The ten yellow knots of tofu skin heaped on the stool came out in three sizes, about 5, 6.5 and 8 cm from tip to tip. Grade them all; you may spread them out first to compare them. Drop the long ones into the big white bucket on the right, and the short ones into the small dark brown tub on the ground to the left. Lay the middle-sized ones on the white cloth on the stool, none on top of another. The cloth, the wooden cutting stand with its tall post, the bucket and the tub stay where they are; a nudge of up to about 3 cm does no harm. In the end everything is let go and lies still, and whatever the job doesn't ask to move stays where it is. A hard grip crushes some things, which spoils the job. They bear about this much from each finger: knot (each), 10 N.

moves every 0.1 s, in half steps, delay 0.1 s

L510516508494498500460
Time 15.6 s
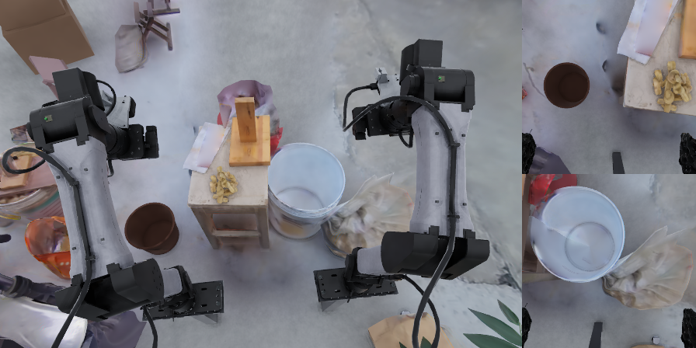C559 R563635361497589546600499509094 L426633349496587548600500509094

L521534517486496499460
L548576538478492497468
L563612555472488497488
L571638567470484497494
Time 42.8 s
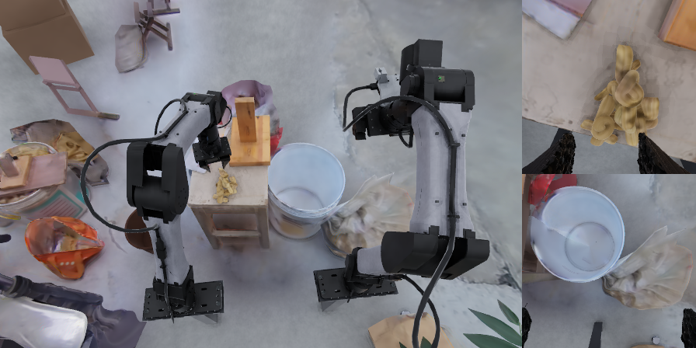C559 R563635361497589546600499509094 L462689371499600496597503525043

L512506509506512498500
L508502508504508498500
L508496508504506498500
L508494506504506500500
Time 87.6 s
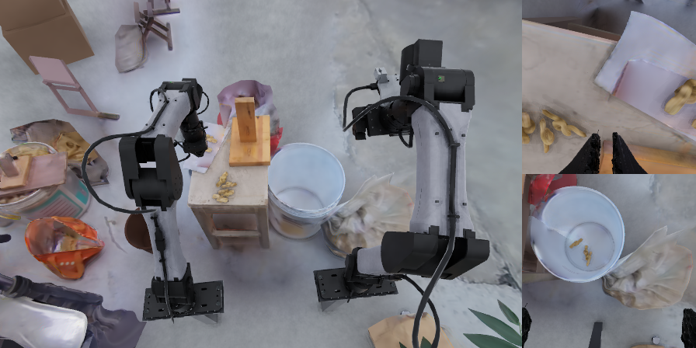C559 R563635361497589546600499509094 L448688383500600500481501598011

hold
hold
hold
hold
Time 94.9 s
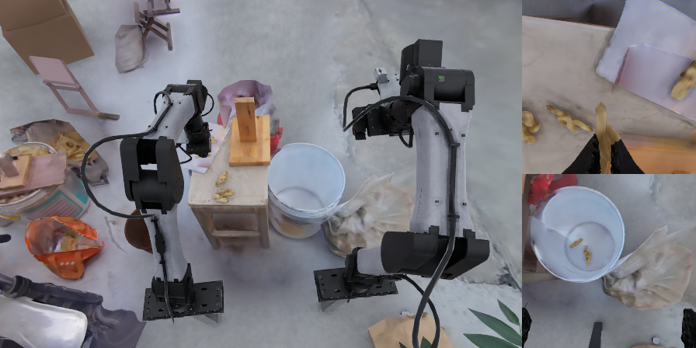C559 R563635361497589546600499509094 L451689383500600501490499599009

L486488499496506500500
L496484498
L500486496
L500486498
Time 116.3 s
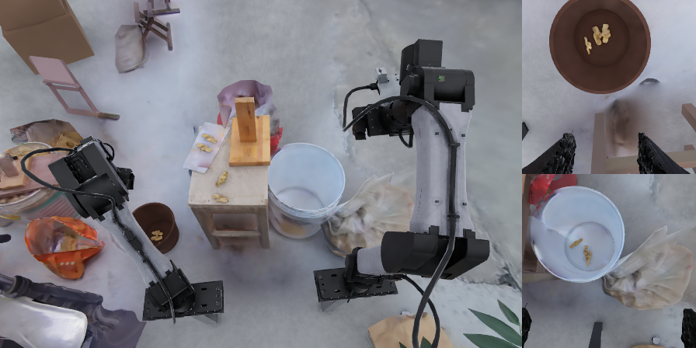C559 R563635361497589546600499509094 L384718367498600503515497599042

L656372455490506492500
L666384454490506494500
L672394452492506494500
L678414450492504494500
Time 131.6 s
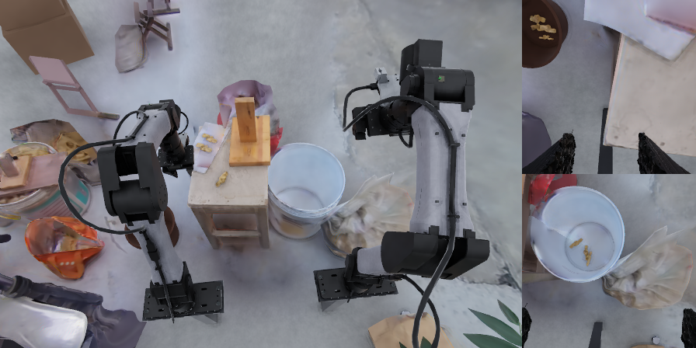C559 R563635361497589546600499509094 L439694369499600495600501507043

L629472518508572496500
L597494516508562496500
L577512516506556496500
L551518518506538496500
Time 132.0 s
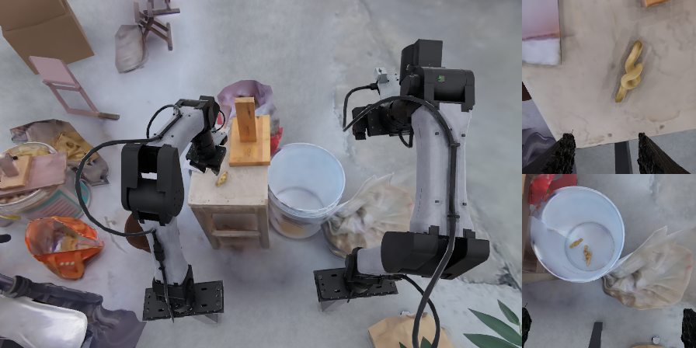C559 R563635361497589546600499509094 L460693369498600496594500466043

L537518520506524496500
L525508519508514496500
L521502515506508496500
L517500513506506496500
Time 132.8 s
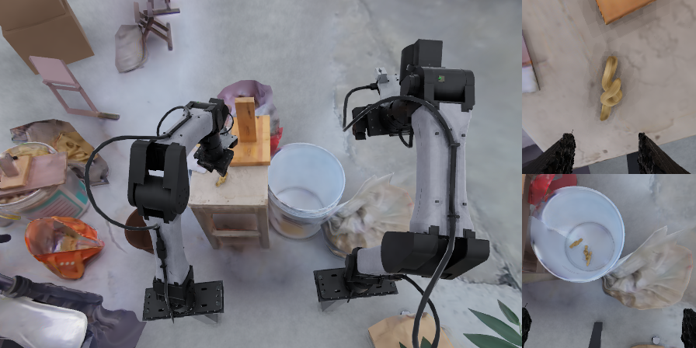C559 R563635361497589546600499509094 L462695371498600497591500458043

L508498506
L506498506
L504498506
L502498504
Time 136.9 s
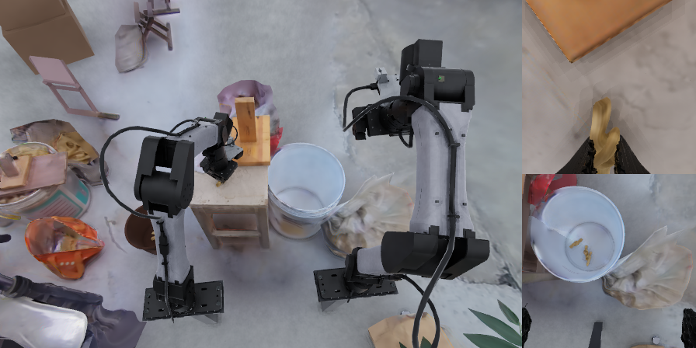C559 R563635361497589546600499509094 L464710372499600499585500448013

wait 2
L500476500
L500456500
L498410502500484500500
L494364508502468500500
L481358523504428500500
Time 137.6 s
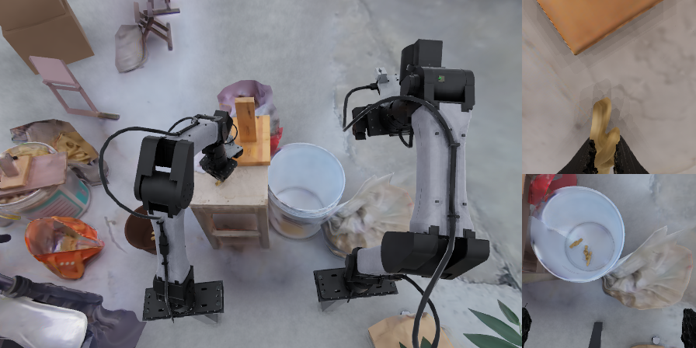C559 R563635361497589546600499509094 L464706373499600498586500450012

L467370526502394500500
L461414516498378500500
L460452506494374498500
L476484491490410498500
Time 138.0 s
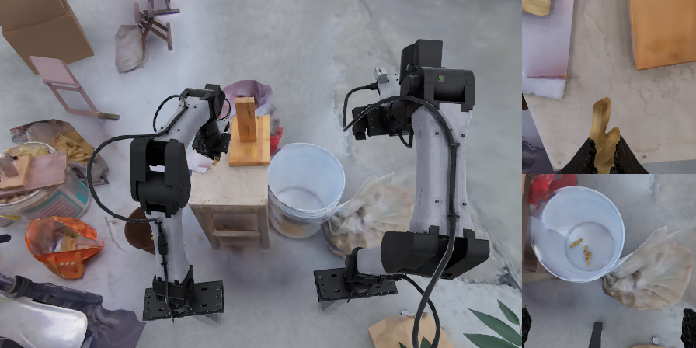C559 R563635361497589546600499509094 L460689380499600503600501491012

L489498486490442498500
L498496490494468498500
L500492494496482500500
L500492496498488500500
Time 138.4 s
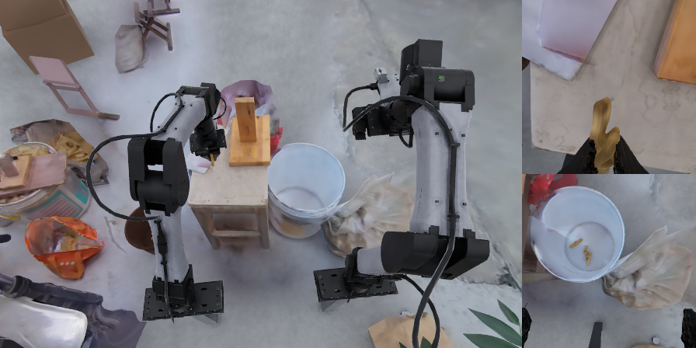C559 R563635361497589546600499509094 L458689379499600500598501518012

L500492496498492498500
L500492498498494498500
L500494500
L500496502
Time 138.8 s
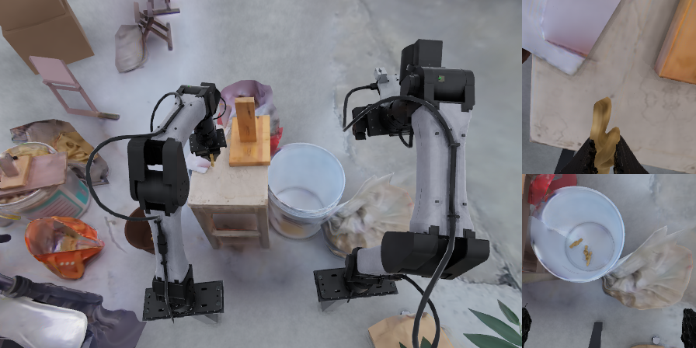C559 R563635361497589546600499509094 L458688379499600499598502522012

hold
hold
hold
hold
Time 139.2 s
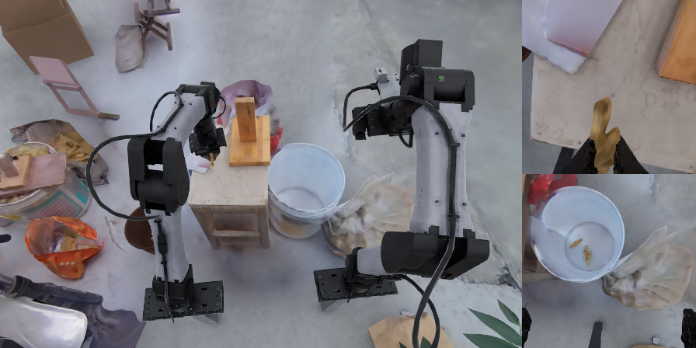C559 R563635361497589546600499509094 L458688379499600498597502523012

hold
hold
hold
hold
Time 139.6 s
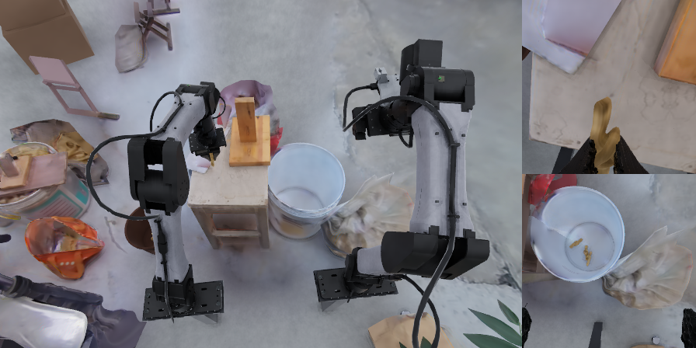C559 R563635361497589546600499509094 L458688379499600498597501523012

L489500515500482500500
L477500527500464500500
L451516556500440502500
L429530575498424502500
L429562571498414502500
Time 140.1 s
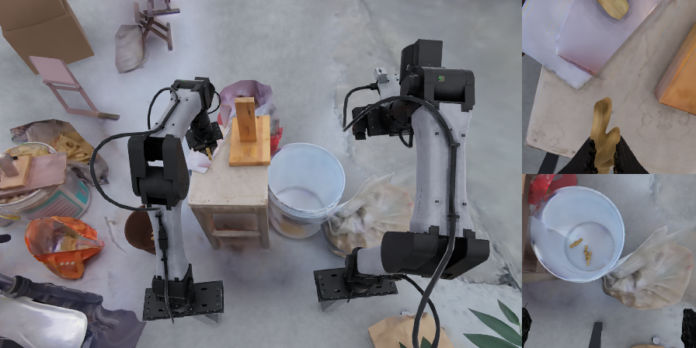C559 R563635361497589546600499509094 L454688386500600500592500540012

L438586555496412500500
L465590528496424500500
L485580529504436502500
L497556526508458502500
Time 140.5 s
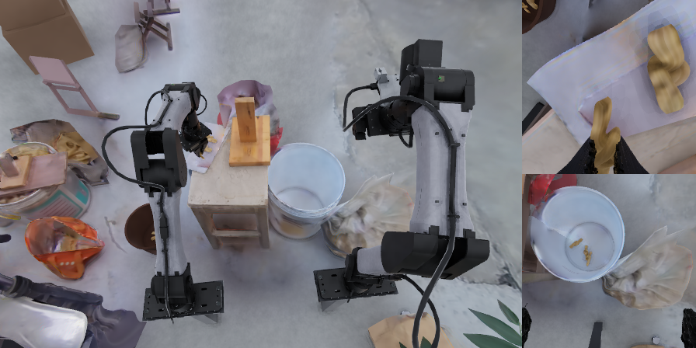C559 R563635361497589546600499509094 L444701393500600495569504573012

L501542518508476502500
L501532512504488502500
L500526506502492502500
L500522502500496502515
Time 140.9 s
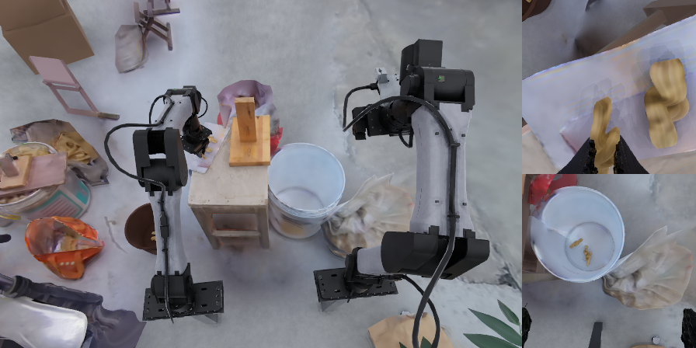C559 R563635361497589546600499509094 L444706396500600498559502581012

L500518500500496502515
L500516500500498502509
L500516500
L500516498
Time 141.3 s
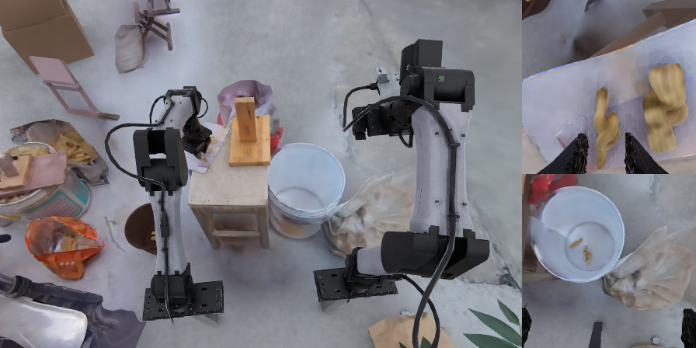C559 R563635361497589546600499509094 L444706396500600498558501582027

L500512498
L500506500
hold
hold
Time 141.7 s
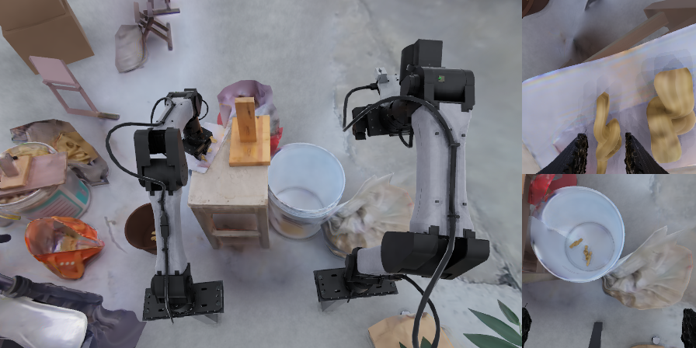C559 R563635361497589546600499509094 L444708396500600498557501582027

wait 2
L500488498
L500478498
L500448498
L498420496
L489384488504500500516
L483364471504500500516
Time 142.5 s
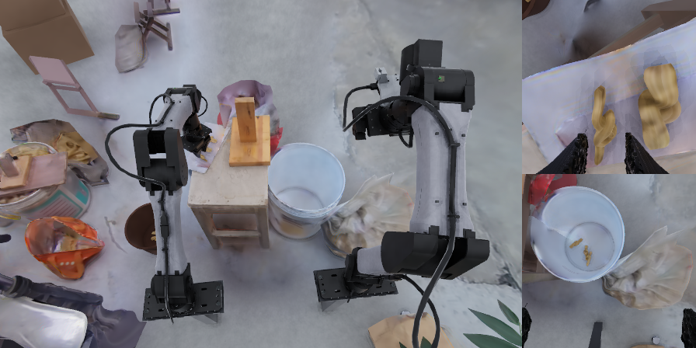C559 R563635361497589546600499509094 L444703397500600499557501582031

L467364437508500502509
L446352418516500501500
L434372407520502503500
L432404417524504503500
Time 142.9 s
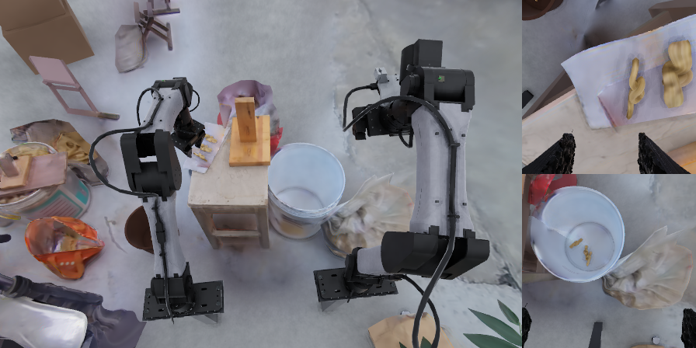C559 R563635361497589546600499509094 L440690388500600499556501583043

L449444444524506505500
L467468470524508505500
L482470499522508505500
L489466513520508503500
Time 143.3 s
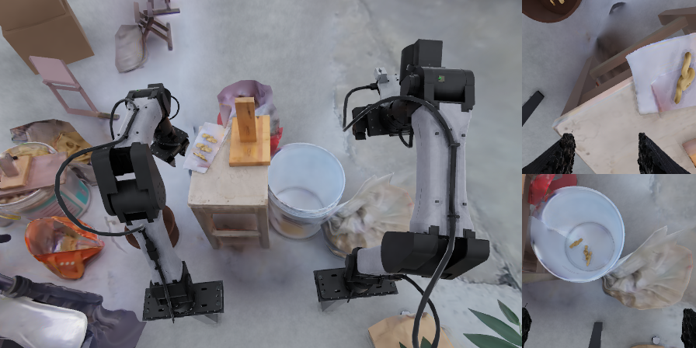C559 R563635361497589546600499509094 L432685376500600503555497584043

L491460516518506503500
L493460512516506503500
L492462508514504503500
L492462506514504503500
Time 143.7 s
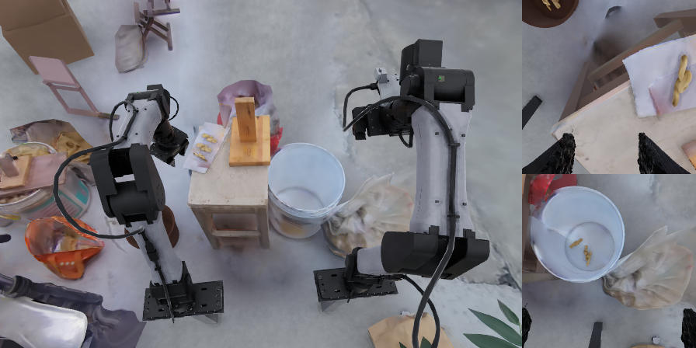C559 R563635361497589546600499509094 L432685377499600506556495583043

L494464506512504501500
L496474502508502502500
L498490502
hold
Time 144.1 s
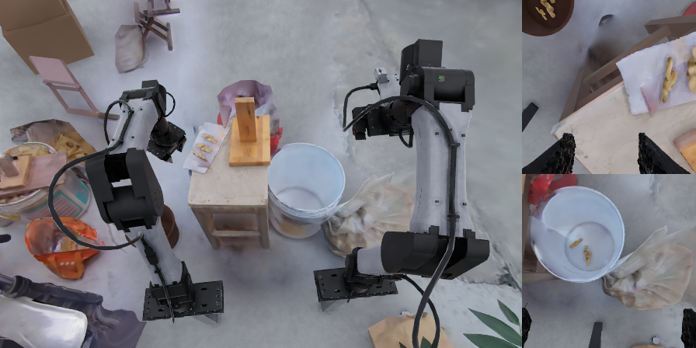C559 R563635361497589546600499509094 L431680377499599512557491582043

hold
hold
hold
hold
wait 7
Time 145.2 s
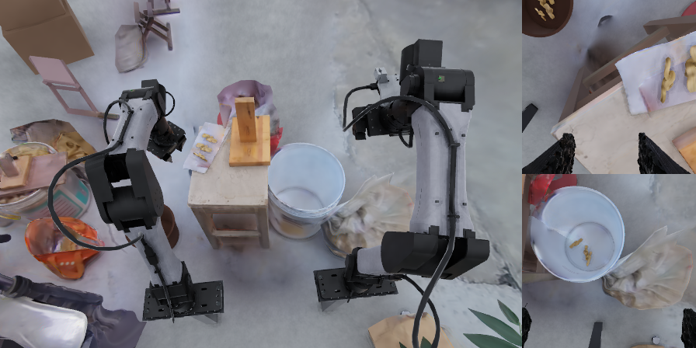C559 R563635361497589546600499509094 L431680378499599512557491581043

hold
hold
hold
hold
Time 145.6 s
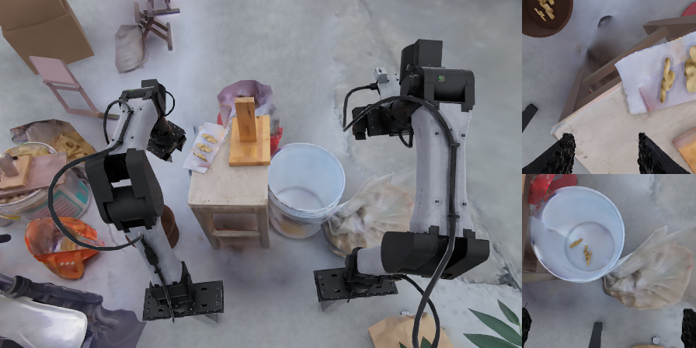C559 R563635361497589546600499509094 L431680378499599512557491581043

done
